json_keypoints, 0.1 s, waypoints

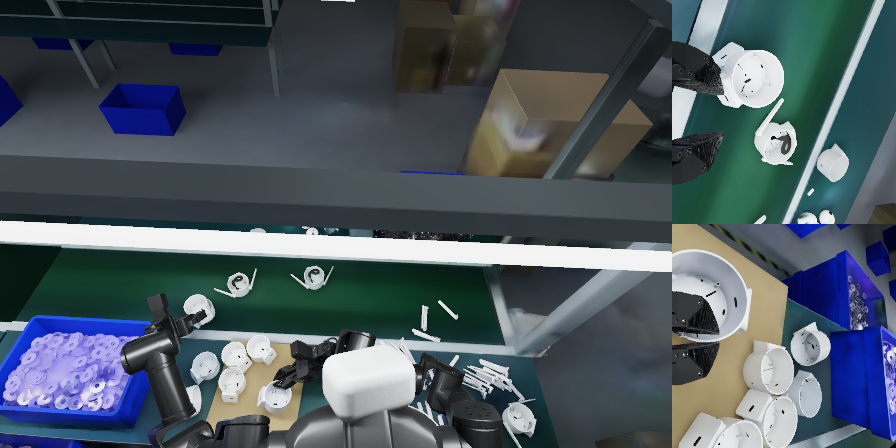R 261 237 133, -18 78 -59, 98 12 -13, 6. L 490 531 184, 68 -11 -72, 15 -94 29, 37. Camera -71 73 1383, 63 -4 -77, -3 -100 2
{"right": {"points": [281.9, 143.0, 203.9, 248.0, 235.6, 134.3, 273.6, 238.8, 130.8]}, "left": {"points": [408.0, 544.8, 270.7, 494.1, 504.7, 192.0, 485.5, 558.1, 175.7]}}

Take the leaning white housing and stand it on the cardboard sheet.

{"right": {"points": [246.4, 181.9, 177.9, 211.3, 257.2, 90.8, 230.6, 262.3, 89.7]}, "left": {"points": [429.8, 572.5, 250.0, 513.9, 564.3, 161.0, 498.1, 613.4, 156.5]}}
